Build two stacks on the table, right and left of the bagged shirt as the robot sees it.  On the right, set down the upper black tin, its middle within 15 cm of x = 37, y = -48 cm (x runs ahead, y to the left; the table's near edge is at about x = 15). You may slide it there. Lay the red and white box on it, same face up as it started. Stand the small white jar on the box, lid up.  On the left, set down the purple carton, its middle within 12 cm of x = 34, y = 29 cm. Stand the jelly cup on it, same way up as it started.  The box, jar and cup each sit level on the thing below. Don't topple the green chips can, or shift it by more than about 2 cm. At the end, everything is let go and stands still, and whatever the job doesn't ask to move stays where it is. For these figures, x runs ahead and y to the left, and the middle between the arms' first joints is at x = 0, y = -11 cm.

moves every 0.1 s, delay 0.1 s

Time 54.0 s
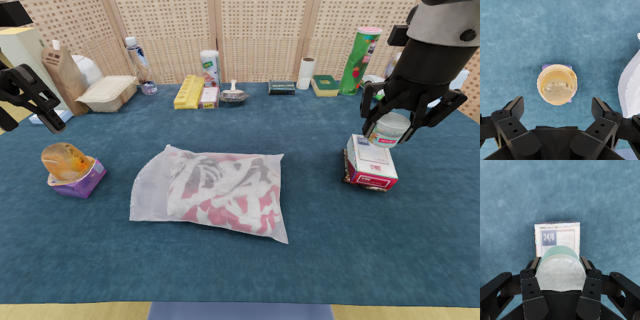C546 R569563323501600499594498467048e560422237 L412551317501600502599499489084e434421222

R495499494 L497492497
R495498496 L497493497
R495499496 L497494497
R496499496 L497494497
R498499497 L497494498
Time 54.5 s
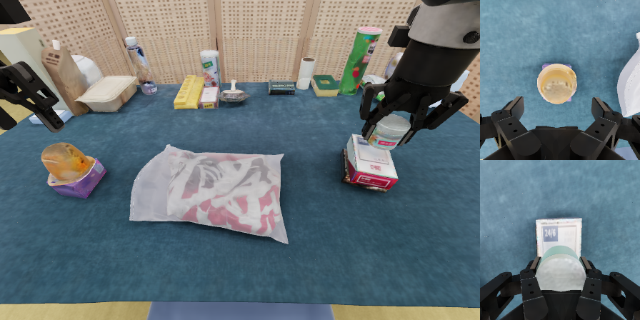C546 R568563322500600500595500468048e560422236 L412550316501600501599499489084e434421221

L497495499
L497497499
L497499499
L498501499
L498502500
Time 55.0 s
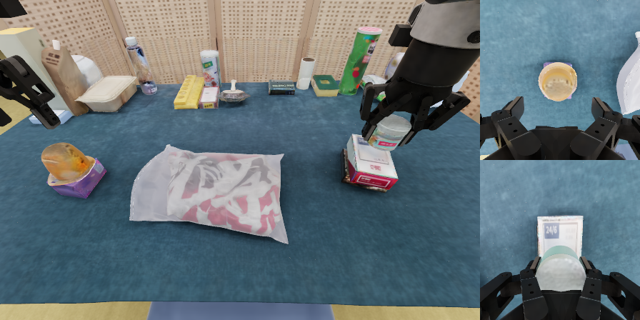C546 R568562321500600501595500469048e559422235 L412548316500600500599500489084e434421220

hold
hold
hold
hold
hold
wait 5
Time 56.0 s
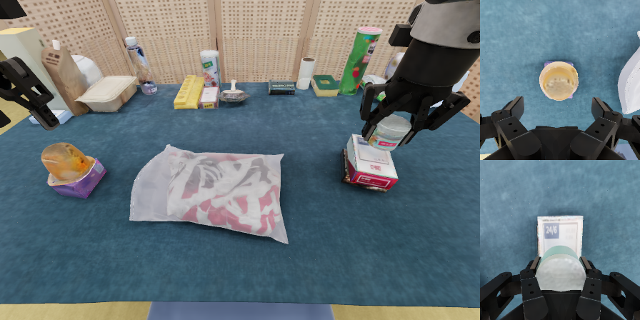C546 R568562321500600501595500469048e559422235 L412549316500600500599500490084e434421220

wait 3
R500505501
R499510501
R499515500
R499518500
R500518499
R500518498
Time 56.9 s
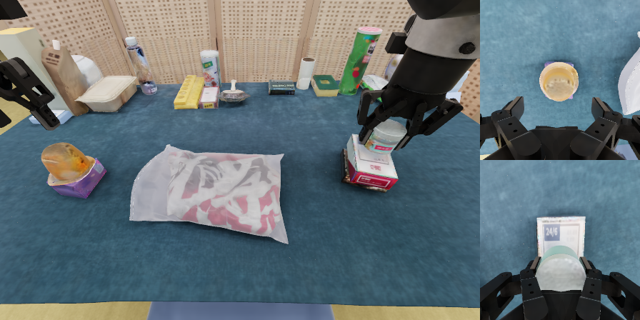C546 R568566321499600501595501468048e560422239 L412549316500600500599500490084e434421220

R501512498
R501508499
R501503499
hold
R502500499500500498537
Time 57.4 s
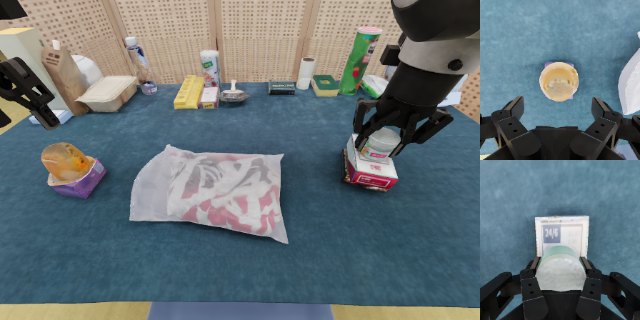C546 R567569321498600500595502468048e561423242 L412549316500600500599500490084e434421220

R502500499500500498537
R501500499500501499537
R500500499500501499530
R500500499500501499522
R500500499500500500513
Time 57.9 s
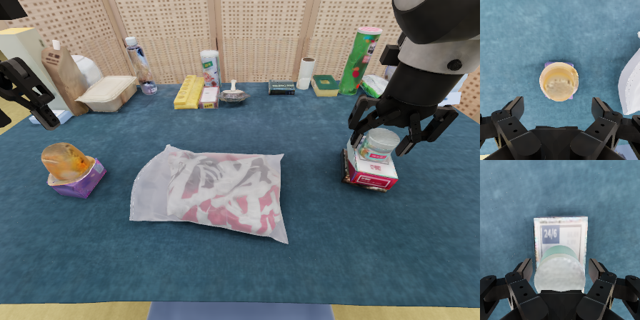C546 R568569321500600500595500468080e561423242 L412549316500600500599500490084e434421220

hold
hold
hold
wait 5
R500492500
R500485500
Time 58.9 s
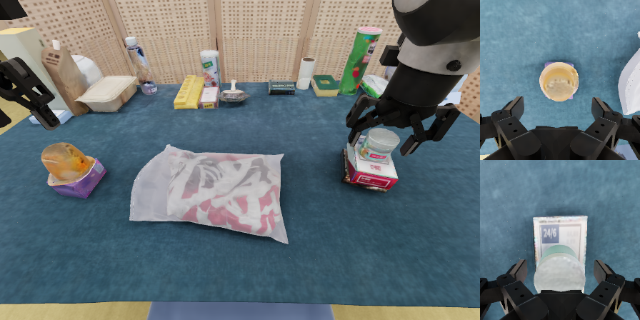C546 R568570321500600500595500468085e561423241 L412549316500600500599500490084e434421220

R500471500
R500458498
R499448497
R498443497
R497450497
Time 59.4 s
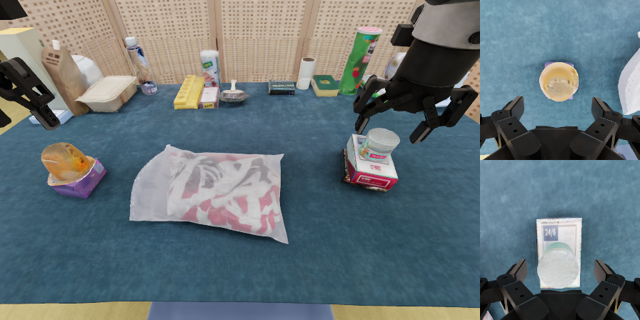C546 R569558322500600502595501468085e558422233 L412549316500600500599500490084e434421220

R496459496
R496474496
R496485496497499501500
R497492497497499501500
R497496497497499501500
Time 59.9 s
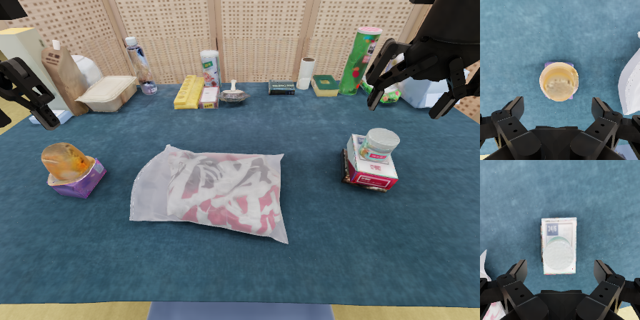C546 R568549322501600503595500468085e555421223 L412549316500600500599500490084e434421220

R497496497497499501500
R497496497497499501500
R498496499
R499496501
R500497501
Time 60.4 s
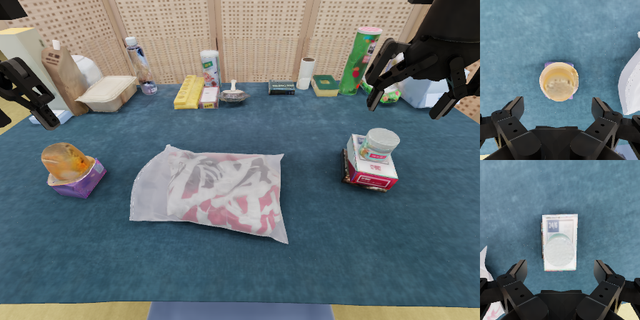C546 R568548321500600500595500469085e556421223 L412549316500600500599500490084e434421220

hold
hold
hold
hold
hold
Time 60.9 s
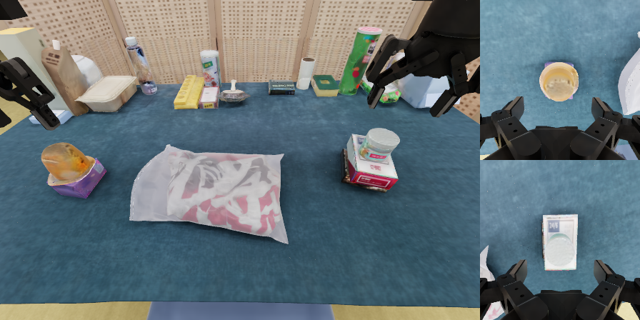C546 R568548321500600500595500469085e556421223 L412549316500600500599500490084e434421220

hold
hold
hold
hold
hold
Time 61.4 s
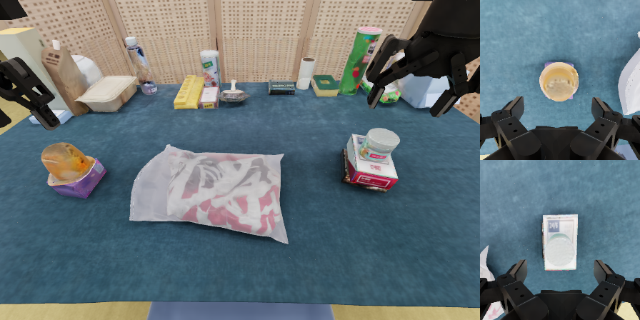C546 R568548321500600500595500469085e556421223 L412549316500600500599500490084e434421220

hold
hold
hold
hold
hold
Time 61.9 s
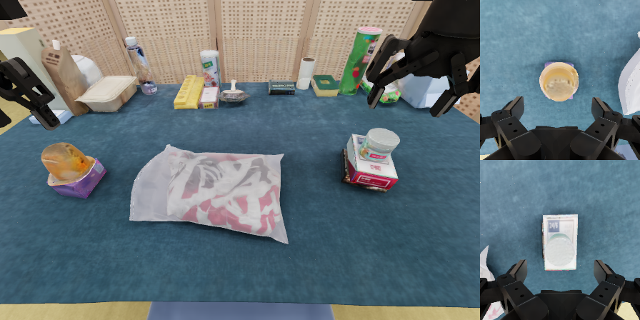C546 R568548321500600500595500469085e556421223 L412549316500600500599500490084e434421220

done
